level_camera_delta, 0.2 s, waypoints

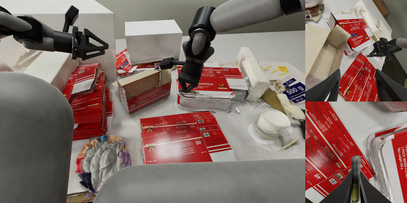R 131 384 424, -3 100 6, 39 -4 92, 10. L -162 246 468, 87 35 35, 49 -68 -54, 49. Base. Camera 543, 1 73 68, 100 -1 0

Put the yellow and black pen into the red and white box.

R468494525502488498490 L500500500500500501501 B500500500
